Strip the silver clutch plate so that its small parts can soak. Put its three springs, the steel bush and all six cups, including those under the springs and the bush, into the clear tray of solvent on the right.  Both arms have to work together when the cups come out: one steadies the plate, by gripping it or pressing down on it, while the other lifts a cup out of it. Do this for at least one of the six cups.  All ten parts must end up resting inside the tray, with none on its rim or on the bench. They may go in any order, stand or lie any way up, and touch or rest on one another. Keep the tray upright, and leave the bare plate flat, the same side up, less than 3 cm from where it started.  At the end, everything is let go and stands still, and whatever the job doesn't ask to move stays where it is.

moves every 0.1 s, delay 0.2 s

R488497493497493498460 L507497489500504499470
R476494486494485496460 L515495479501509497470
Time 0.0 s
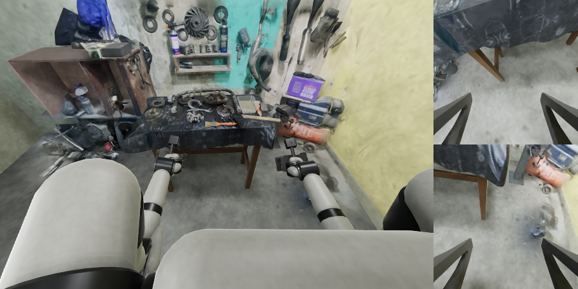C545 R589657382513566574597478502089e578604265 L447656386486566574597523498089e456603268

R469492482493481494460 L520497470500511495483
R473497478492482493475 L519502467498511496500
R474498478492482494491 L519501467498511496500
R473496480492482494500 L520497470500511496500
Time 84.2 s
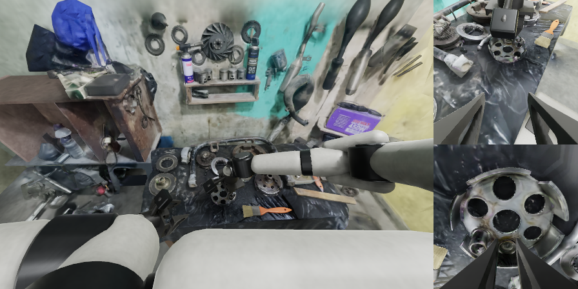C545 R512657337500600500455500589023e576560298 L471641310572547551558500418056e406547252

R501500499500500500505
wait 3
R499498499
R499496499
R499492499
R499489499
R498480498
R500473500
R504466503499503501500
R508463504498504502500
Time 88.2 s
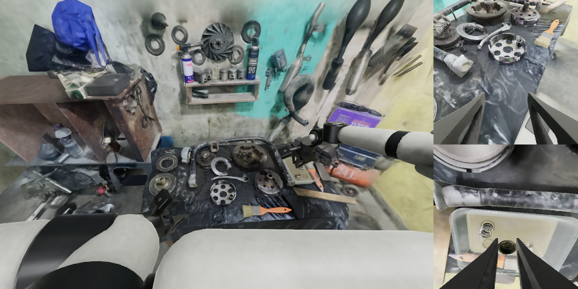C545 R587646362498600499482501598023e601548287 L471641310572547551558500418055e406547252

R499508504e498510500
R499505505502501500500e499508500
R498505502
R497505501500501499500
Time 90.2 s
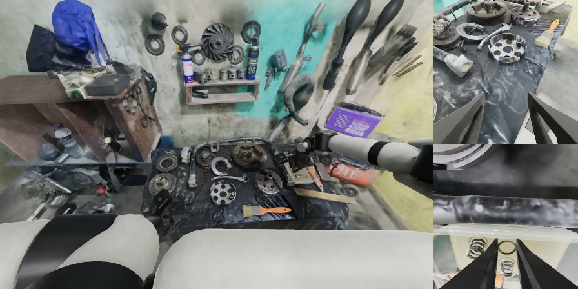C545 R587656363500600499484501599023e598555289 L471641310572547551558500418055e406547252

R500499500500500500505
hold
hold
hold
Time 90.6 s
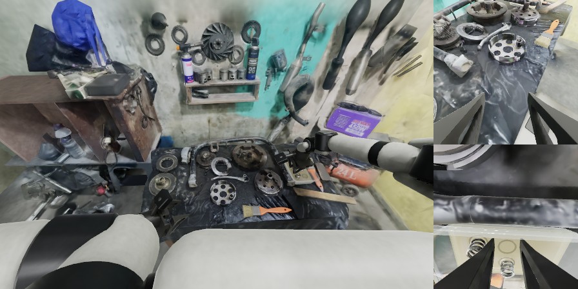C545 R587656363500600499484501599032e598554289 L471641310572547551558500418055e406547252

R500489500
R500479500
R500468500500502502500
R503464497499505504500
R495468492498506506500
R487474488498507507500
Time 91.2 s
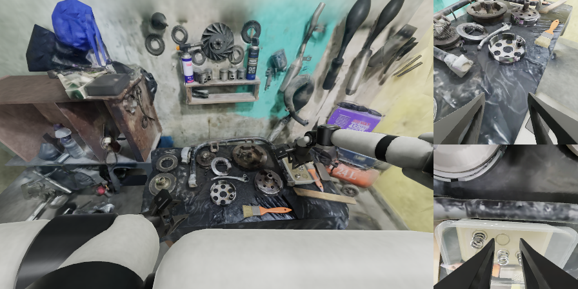C545 R584648364497600500484499599031e600550287 L471641310572547551558500418055e406547252

R478482484498507507500
R476487482498507507500
R475490482499507505500
R475492483500507502500
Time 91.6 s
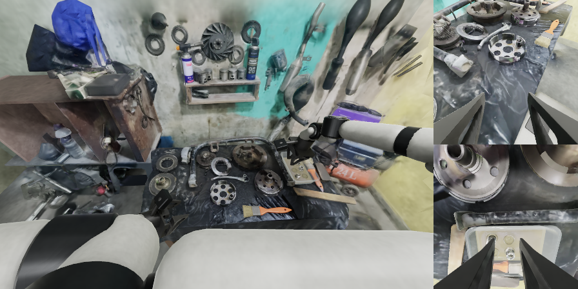C545 R578638361487599499492500600031e604544284 L471641310572547551558500418055e406547252

R472495483500506501500
R471496483499506500500
R472498482499507500500
R470499483499507500500
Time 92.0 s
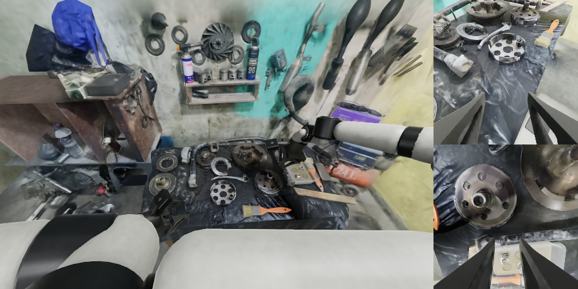C545 R565635354482598501502499600031e606542282 L471641310572547551558500418055e406547252

R466500482499506500500
R465501482499505500500
R466501481499505501500
R467502481499506501500
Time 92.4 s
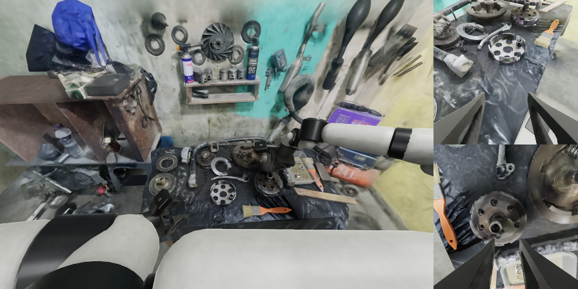C545 R554634349483599503513499599031e605543283 L471641310572547551558500418055e406547252

R466504479498506500500
R465503479498506500500
R464502480499506501500e489527505
R465502482499506501500e488530503
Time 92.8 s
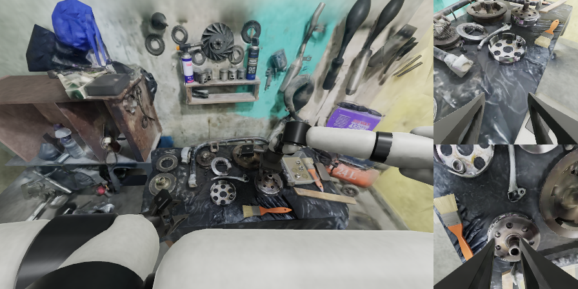C545 R542634343484599505522499598031e601549286 L471641310572547551558500418055e406547252

R466506481499506501500
R465507480499506501500
R465507480497506499500
R466509480496505496500
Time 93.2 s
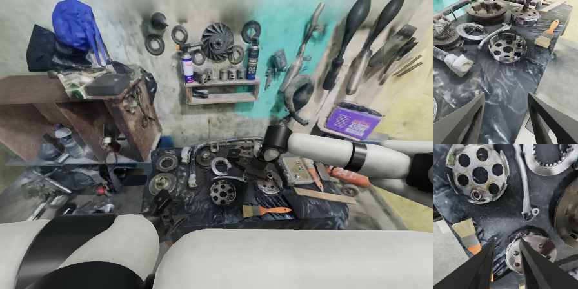C545 R529635337485599507531498595031e595560288 L471641310572547551558500418055e406547252

R468511483496505495500
R474514486496505494500
R485509491497503496500e480506507
R490509493498502497500
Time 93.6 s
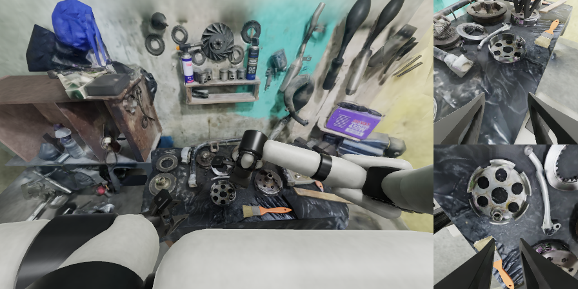C545 R517639331491600504538499592031e584572290 L471641310572547551558500418055e406547252

R493511495498502495500
R494512494497502496500
R495510494498501497500
R498510496
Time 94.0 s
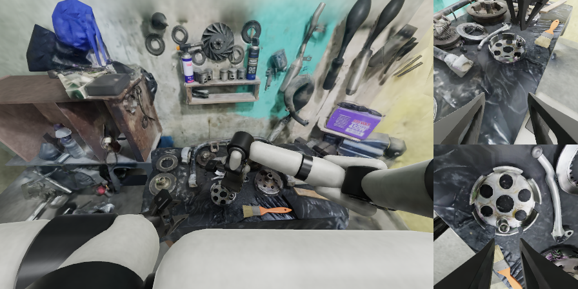C545 R513644330497600502542499591031e577574292 L471641310572547551558500418055e406547252

R499511494497501498500
R500509494
R498508495
R499509496
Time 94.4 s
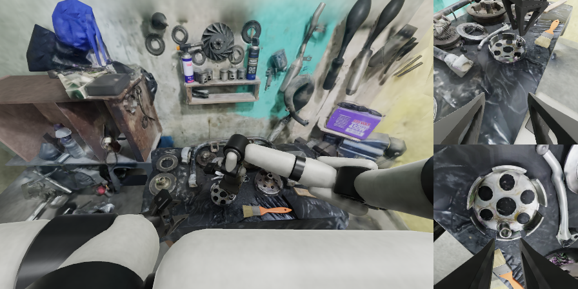C545 R513647330500600501544499590031e574575293 L471641310572547551558500418055e406547252

R499510496
R499507498e499493504
R499503498e499493504
hold
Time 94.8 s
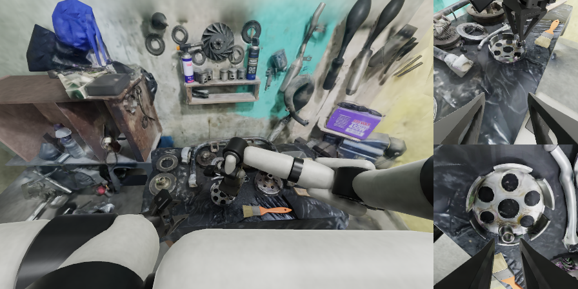C545 R513650329500600500544500590031e573575293 L471641310572547551558500418055e406547252

hold
hold
hold
hold
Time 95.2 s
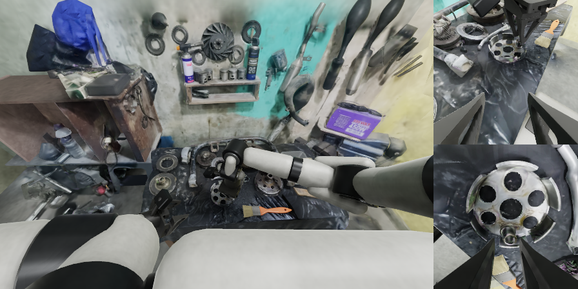C545 R513651328500600500544500590031e573574293 L471641310572547551558500418055e406547252

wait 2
R498502500
R497505501
R497506501
R498506500
R500507501
R501506501
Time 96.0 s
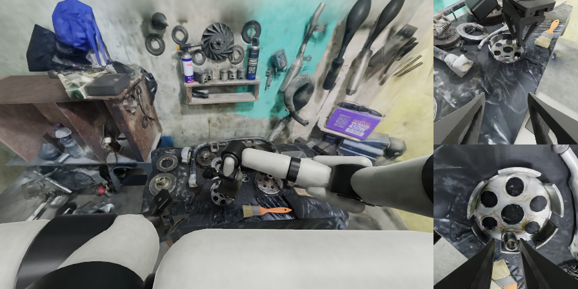C545 R511652328499600499544501590031e572574294 L471641310572547551558500418055e406547252

R502506500
R501506501
R501505500e498494503
R501504500e498493504
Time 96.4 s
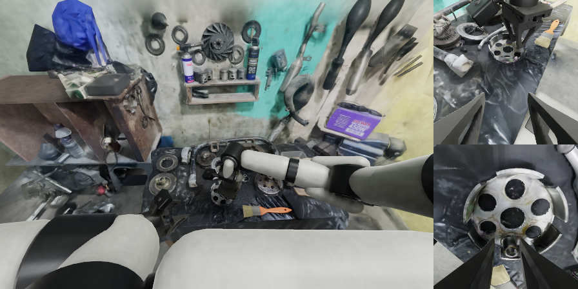C545 R511655329499600499544501590031e571574294 L471641310572547551558500418055e406547252

R501503501
R500503502
R500503499
R500502500
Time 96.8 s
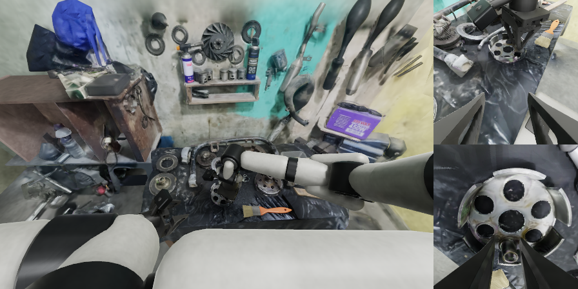C545 R511656329499600500544500590031e571573295 L471641310572547551558500418055e406547252

R500503499
R501503499
R501504499
R501504499
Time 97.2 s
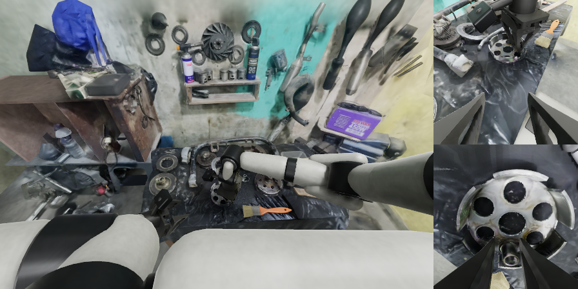C545 R511657329499600500544500590031e570573295 L471641310572547551558500418055e406547252

R502505499
R502504499e499495502
R500500500
R500500500
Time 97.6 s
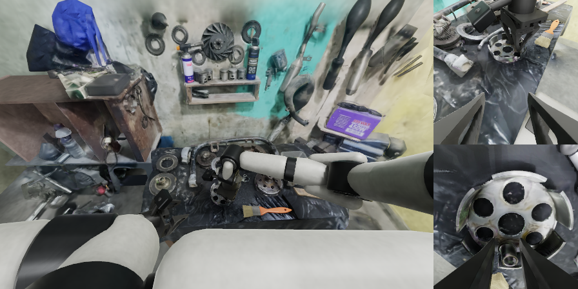C545 R511657330499600500544500590031e570572295 L471641310572547551558500418055e406547252

hold
hold
R501501499
R501501499
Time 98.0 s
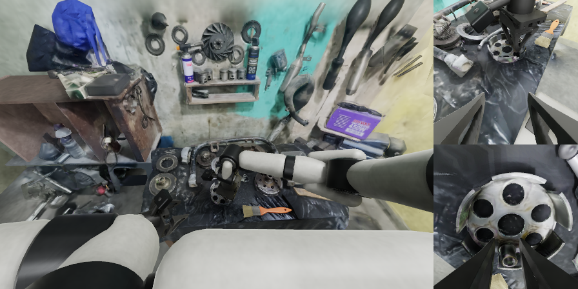C545 R510657330499600500544500590031e569571296 L471641310572547551558500418055e406547252

R501501499500500500486
R502500499500500500486
R502500499500500500493
hold
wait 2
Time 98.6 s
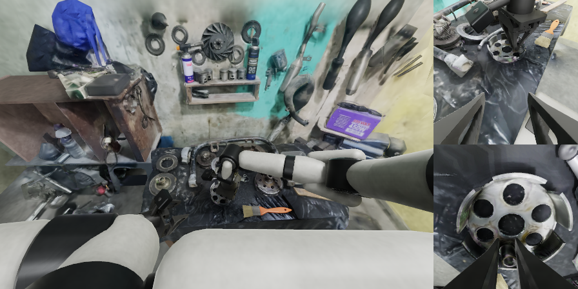C545 R510657330499600501544500590020e569571296 L471641310572547551558500418055e406547252

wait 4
R501500499500500500511
R500500499500500500511
R500500499499500500508
R499500498
R498499498
R499499498
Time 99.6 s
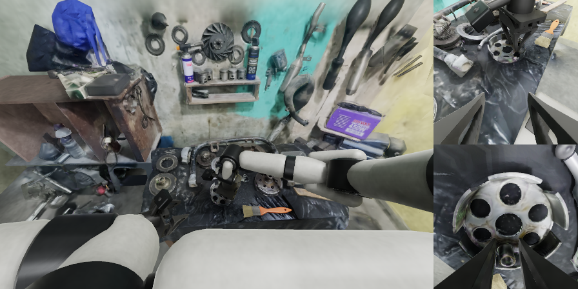C545 R511657330499600501544499590029e569571296 L471641310572547551558500418055e406547252

R498495499
R497491500
R498482500
R499473502
R500470506
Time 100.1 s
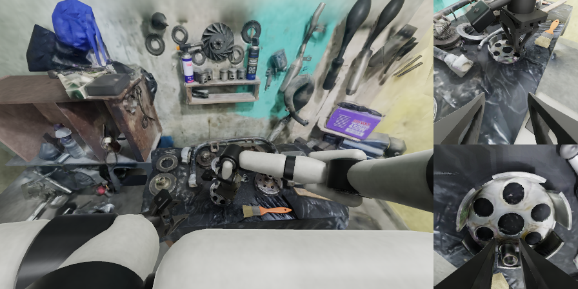C545 R510656329499600500543501590030e570571296 L471641310572547551558500418055e406547252

R501472507
R501486506
R501497507e500489505
R501501506e499488505
